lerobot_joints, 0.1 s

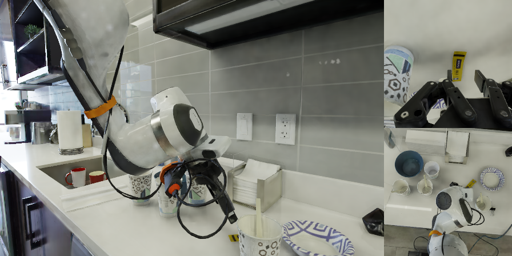R joints -34 5 19 -139 -52 165 72, 559 -140 71, 36 -29 -89, 63 78 1, 44. Camera 106 -423 345, 74 67 -10, 67 -74 -1
{"j1.pos": -34.5, "j2.pos": 5.3, "j3.pos": 18.6, "j4.pos": -138.7, "j5.pos": -52.2, "j6.pos": 165.0, "j7.pos": 71.7, "grip.pos": 50}

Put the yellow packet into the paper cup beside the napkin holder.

{"j1.pos": -34.1, "j2.pos": 7.3, "j3.pos": 18.0, "j4.pos": -136.7, "j5.pos": -54.8, "j6.pos": 164.5, "j7.pos": 74.2, "grip.pos": 50}
